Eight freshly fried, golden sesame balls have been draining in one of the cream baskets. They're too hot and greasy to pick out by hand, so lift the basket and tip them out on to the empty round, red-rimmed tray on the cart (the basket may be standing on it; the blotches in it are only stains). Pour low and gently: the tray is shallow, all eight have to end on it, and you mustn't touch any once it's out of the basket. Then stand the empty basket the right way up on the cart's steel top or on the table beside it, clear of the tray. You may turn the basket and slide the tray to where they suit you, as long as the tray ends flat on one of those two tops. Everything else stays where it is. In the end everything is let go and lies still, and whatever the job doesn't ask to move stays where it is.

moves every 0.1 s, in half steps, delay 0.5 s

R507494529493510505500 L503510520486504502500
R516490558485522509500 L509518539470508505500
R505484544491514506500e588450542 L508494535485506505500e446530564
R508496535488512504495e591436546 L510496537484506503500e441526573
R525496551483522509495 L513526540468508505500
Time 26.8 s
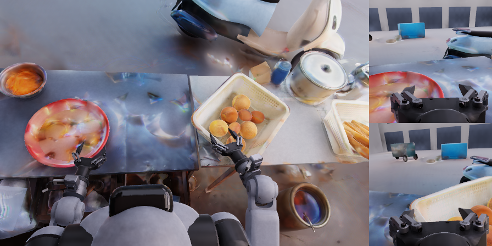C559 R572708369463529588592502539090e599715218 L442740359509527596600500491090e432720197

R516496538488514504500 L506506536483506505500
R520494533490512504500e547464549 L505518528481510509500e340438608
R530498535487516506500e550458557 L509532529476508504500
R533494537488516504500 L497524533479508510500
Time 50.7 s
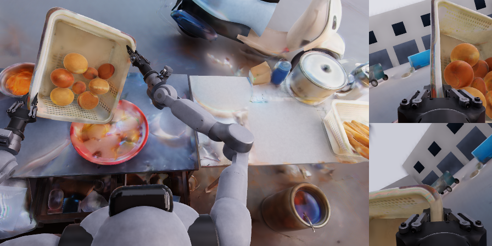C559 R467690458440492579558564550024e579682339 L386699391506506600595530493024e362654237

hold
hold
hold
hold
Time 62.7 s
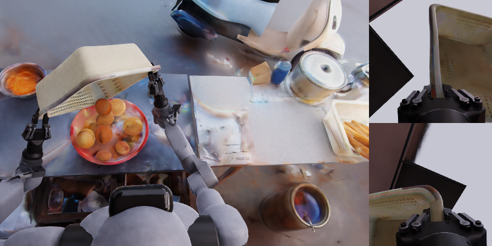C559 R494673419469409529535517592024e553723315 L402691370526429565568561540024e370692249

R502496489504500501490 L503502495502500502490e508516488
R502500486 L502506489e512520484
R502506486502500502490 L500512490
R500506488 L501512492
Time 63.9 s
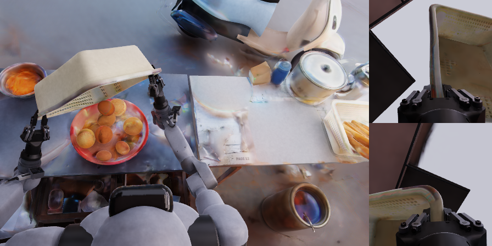C559 R495672415471408525535514593024e553724314 L403690367528427562567561541024e373697245

L502504502
L502504502
hold
hold
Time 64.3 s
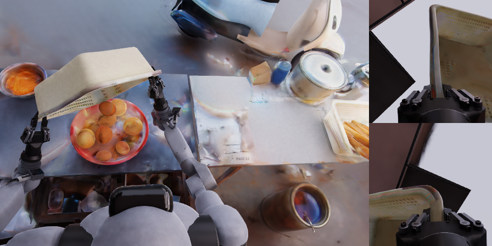C559 R495673414471408525535514593024e552725313 L403691366529427562568561541024e375699243

hold
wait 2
R501488506500500502490 L503492506
R504476513 L506480513
R509462527 L512462524
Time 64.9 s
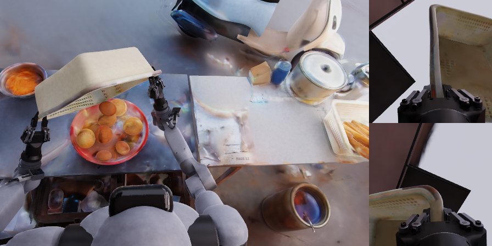C559 R495673414471407525535514592024e552725313 L403691366528427562568561541024e375699243

R514454536 L516452534502500502490e502504512
R522456545498502498490 L523450543500500500490e501502516
R527464552493502497490 L528452548496500499490
R531468554491502497490 L531452550492502499490
R517482532 L519466527
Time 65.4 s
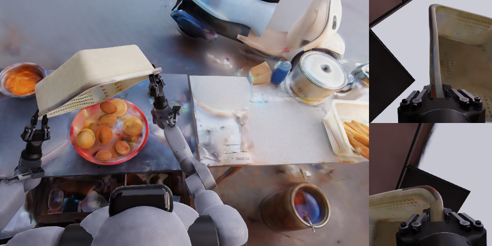C559 R496670416472407525535515592024e552724314 L403689368528427563568561541024e374699244

R530490523491504495490 L530472521494504499490
R550494532483504495490 L548474531485506496490
R562488532481504495490 L561462534483506495490
R537490518489504496490 L537470518489504496490
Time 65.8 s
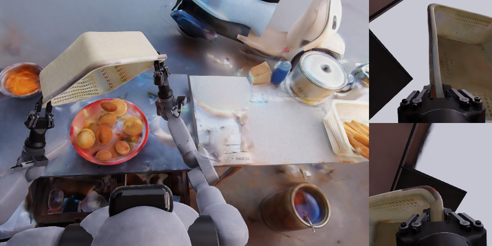C559 R500661425472408528536517592024e554720319 L407681378527429565568562539024e374698247

R544494509489504496490 L540474511489504496490e489478506
R559500514481504495490 L554474519483506495490
R575496514479506493490 L570468521481508495490
R548494506487504496490e536510474 L544474509489504498490
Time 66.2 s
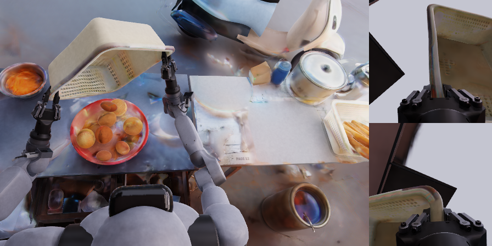C559 R508659432471412538538525589024e562719318 L415676385528435571570564531024e372696249

R549496502489504496490e531510468 L546476507489504496490
R564504508481506497490 L557480513483506495490
R577498501481508495490 L573474510483508495490
R551494500487506496490 L549476504489506496490
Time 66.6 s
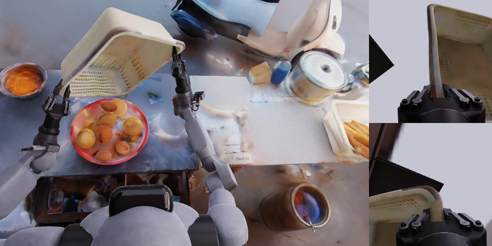C559 R516658435469417547541533585024e572721315 L423673389528442577573565522024e370692250

R552498497487504496490 L549480502489506494490
R565506499481506495490 L558484509483506495490
R576502495481508493490 L572480506481508493490
R550496496489504496490 L547478502491506495490e511520514
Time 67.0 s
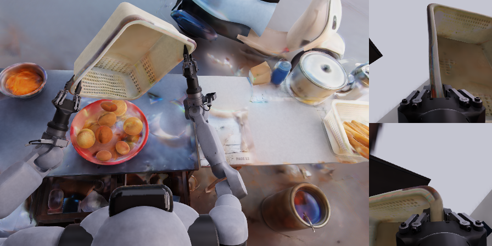C559 R530659437468426560546543578024e583722307 L434670393529453584575565510024e370691252

R552498493487504496490e532494470 L549482500491506495490e515526516
R562510496479506495490e542490459 L556488507483506495490
R578504491481508493490 L570482505481508493490
R552498493489504496490 L549480500491506495490
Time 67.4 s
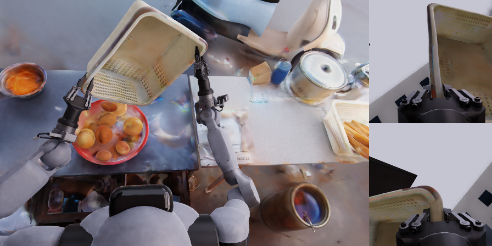C559 R541660438469436570550552569024e594720300 L445669396531464588578563499024e371692255

R550502494489504496490 L549486500491504495490
R562514494481506495490 L558494505483506495490
R575508489479508493490 L571490502481508493490
R549500492487506494490 L546484498489506496490
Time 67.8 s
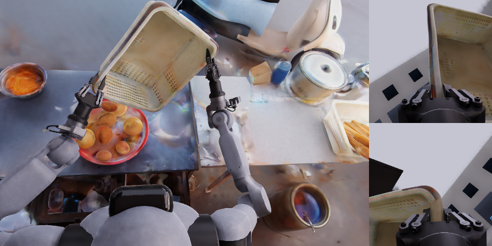C559 R553661437469447579554558560024e603718293 L455669398533474591580559488024e373697259

R551502491487504494490e524484474 L546490498491506493490
R563516491481506495490e531478464 L559498502483506493490e534526547
R577512487481508493490 L571496502481508493490
R549504492489504496490 L546488498491506495490
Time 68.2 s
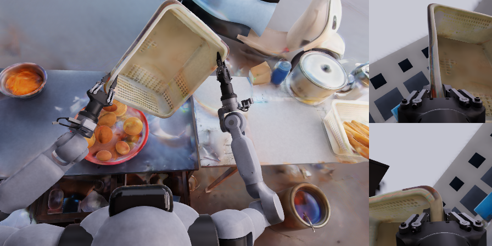C559 R565663436470458586558564551024e612713286 L466669399535485592581554478024e377701267

R549506492487504494490 L545494501491506495490
R563522489479506493490 L557506503483506495490
R575514485479508493490 L567504503481508493490e531494564
R549508492487506496490e515480479 L545498501489506494490e506476546
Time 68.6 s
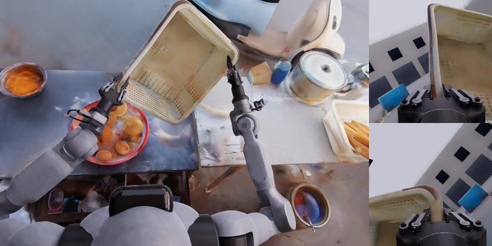C559 R576666434472471591562567540024e619708280 L476670401538495592582548469024e383706275

R547510490487506494490e513482482 L543500503489504496490
R561522488481506493490 L555512503481506495490
R573520486479506493490 L567510503481506493490e500436571
R547514490487504496490 L543502501489504498490
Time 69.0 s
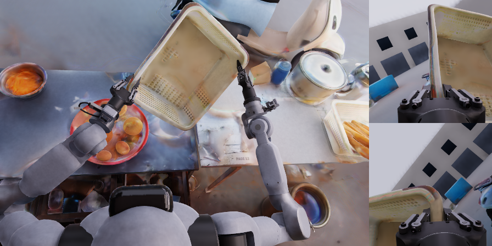C559 R586668432474482595565569531024e625701274 L485672401541504591582542462024e389709283

R547518490485506496490 L543508501489506498490
R561528488479506493490 L557518503481506495490
R573524486479506493490 L567518503481506493490e522458557
R549516490487504496490 L545506501489506498490
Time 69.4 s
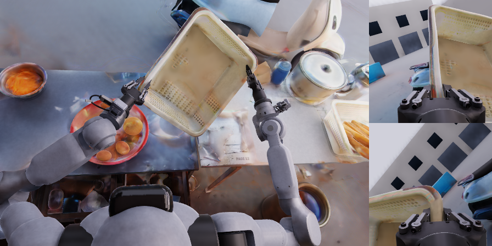C559 R599672429478497597569570518024e630695269 L497676402545516588582531452024e392703295

R547520490485504496490 L543512501488506498490
R559530486479506493490 L555524501481506495490
R570530484477508494490 L565526501481506493490e535480541
R547520490485504496490 L542514499487504496490e515472530
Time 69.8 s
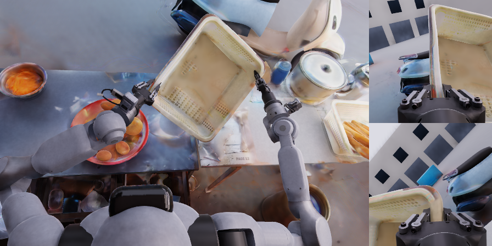C559 R610676426481510598572569506024e633689266 L507680403548525584581522446024e394695305

R545522490485504496490 L542514499487504496490
R557532486481506495490e515450495 L555526499483506495490
R568536485477506494490e517440495 L563532500479506493490e534478535
R545526490485504496490 L542518499487504496490e515462528
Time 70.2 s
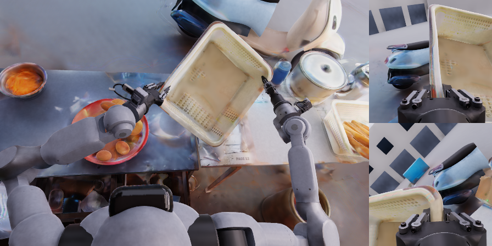C559 R620682423485524596574567495024e635683264 L517685403552534578580512441024e399691312

R545526490485504496490 L541518501489504498490
R555540487479506495490e509448505 L553532499481506497490
R564546485477506496490e511436506 L561538500479506495490e537476530
R545530488485504496490 L540522499487504496490e516462524
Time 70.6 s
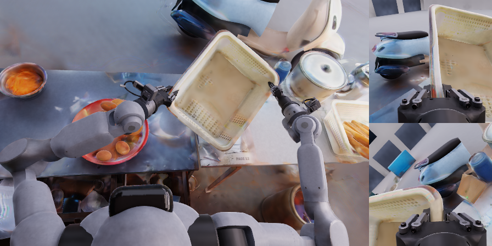C559 R630687421489536592575564484024e637677263 L526691403556543571578502438024e405689318

R541532491486504498490 L538522498488504498490
R551544487479504497490 L548532498483504497490
R560552486477506496490 L557542499479506495490e539476526
R541538489485504496490 L538528498486504498490e520460521
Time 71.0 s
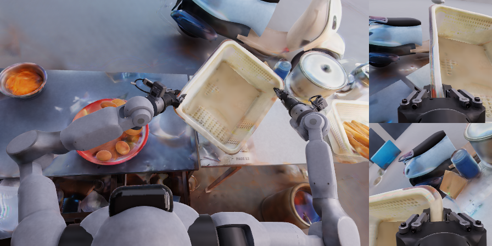C559 R640694418493548587576559473024e639668264 L535699404559550564576492436024e410685323

R539538491486504498490 L535522500490502500490
R547552490482504501490 L544532499486504498490
R555560487480504499490 L552542495482504499490e544474521
R541544489486504498490 L536526494486504498490e528460520
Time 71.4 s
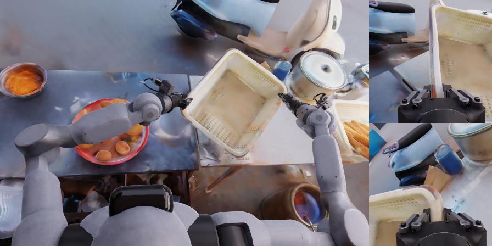C559 R647700416496557582576555466024e640660266 L542704404561555557575485435024e415681327

R530536495490502500490 L526514500492502501490
R528538497490500502490 L527514502492502501490
R530538497488502500490 L528516499492502501490e529464515
R522528500492502499490 L522510500494502501490e521452515
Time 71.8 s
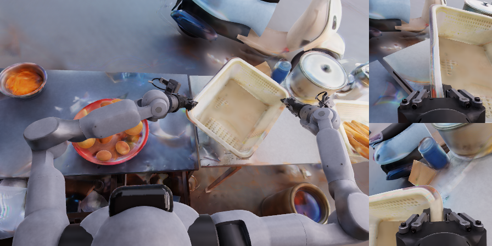C559 R656710414498568573576549457024e639645272 L551714404562562547573475437024e422676331

R519520503494500501490 L516502501498502502490
R518518499 L516504497496500501490
R516512501496502499490 L516502497e515466508
R514508502 L514500498498502500490e513458508
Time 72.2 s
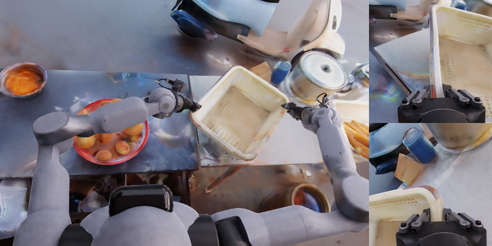C559 R661719413497574568574547452024e636638280 L556720404562567541573471438024e427672334

R509506503 L508500501
R507510503 L508506497
R507510503 L505510495
R507504503 L507504495e505476503
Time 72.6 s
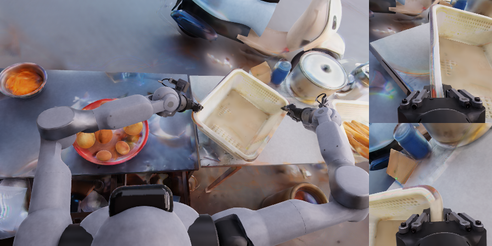C559 R664724413496576564574545450024e634636286 L558723404561569539573469439024e431666335

R506500501 L507500495e505474503
R506498501 L505500495
R506498501 L505500495
R506498501 L505498493
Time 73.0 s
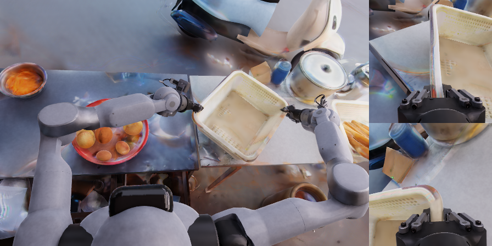C559 R664727413497577564574545449024e634636287 L559724405561569538573470439024e432662336

R506498501 L507498493
R506498501 L505500495
R504498501 L505500495
L503498495
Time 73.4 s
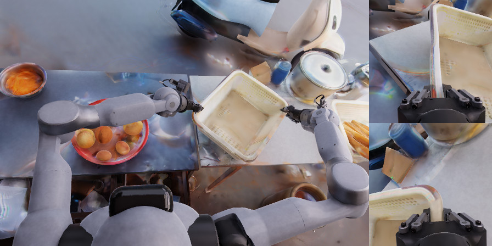C559 R664727413497577564574545449024e634636288 L559725405561569538573469439024e432659337

L503498495
L504498497
hold
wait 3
R500500500500500500527 L500500500500500500526
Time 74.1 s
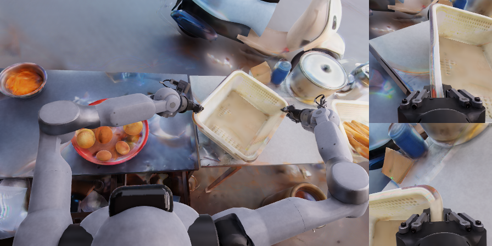C559 R665727413497577564574545449024e633636288 L559725404561569538573469438024e432659337

R500500500500500500527 L500500500500500500526
R500500500500500500522 L498500502500498500522
R500502498500500502507 L491502508500498500506
L491502508
R500502498 L493502505
R500502498 L496502503
R511474490503504491514 L476478490500498500514
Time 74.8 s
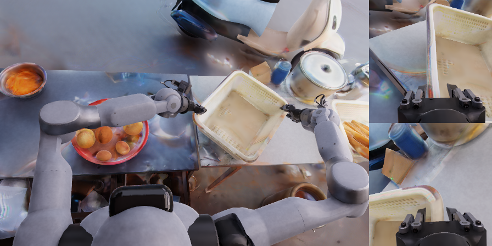C559 R665727413498577564574544449045e633636288 L561724403562569537572469438045e433659337

R519446481507508481514 L455454475500498500514
R512428488513508480528 L450424468500500500527
R505426495513506482521 L455412459500502500520
R509426503512504484522 L466396469502502500522e455430483
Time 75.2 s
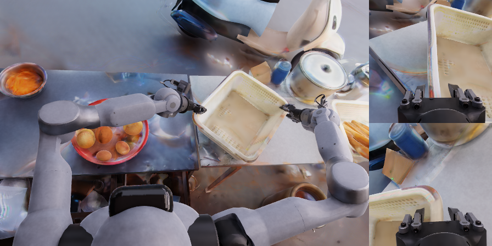C559 R665726413497577564574545450049e634636287 L560724404562569538572469438048e431659336

R510426509512504486512e506522473 L478390477502504500512e469422483
R510438511508504488507e502500488 L486398488502502502507
R508452509504502489500 L489412496
R503474506503500493500 L497450496
